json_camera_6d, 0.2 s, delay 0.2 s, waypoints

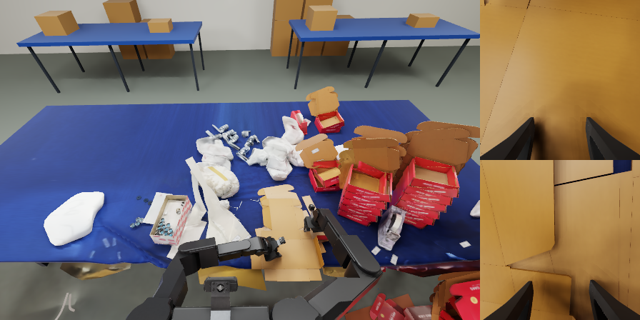R 383 387 1192, -16 69 71, 99 9 13, 49. L 198 471 1118, 68 41 61, 19 70 -69, 45. Camera 1146, -2 -70 -71
{"right": {"position": [0.383, 0.387, 1.192], "rotation": [-0.025, -0.719, 0.695, 0.987, 0.095, 0.134], "gripper": 0.049}, "left": {"position": [0.198, 0.471, 1.118], "rotation": [0.706, -0.583, -0.402, 0.189, 0.703, -0.686], "gripper": 0.045}}

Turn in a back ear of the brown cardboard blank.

{"right": {"position": [0.381, 0.394, 1.194], "rotation": [-0.036, -0.709, 0.704, 0.987, 0.083, 0.134], "gripper": 0.050}, "left": {"position": [0.187, 0.486, 1.132], "rotation": [0.734, -0.573, -0.363, 0.199, 0.694, -0.692], "gripper": 0.045}}
